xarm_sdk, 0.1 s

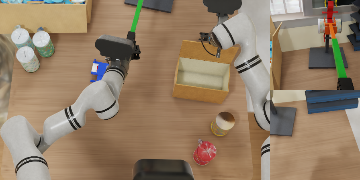R 552 -184 234, 42 -6 -91, -14 -99 0, 12. L 535 72 230, 78 -18 -60, -23 -97 0, 23. Camera -6 51 1324, 34 0 -94, 1 -100 0
right.set_servo_cartesian([551.8, -183.8, 233.8, 180.0, -25.0, -8.1])
right.set_gripper_position(164)
left.set_servo_cartesian([535.4, 72.4, 229.9, -179.7, -53.3, -13.3])
left.set_gripper_position(314)

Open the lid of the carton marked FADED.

right.set_servo_cartesian([555.4, -183.7, 230.4, 180.0, -20.7, -8.7])
right.set_gripper_position(72)
left.set_gripper_position(0)
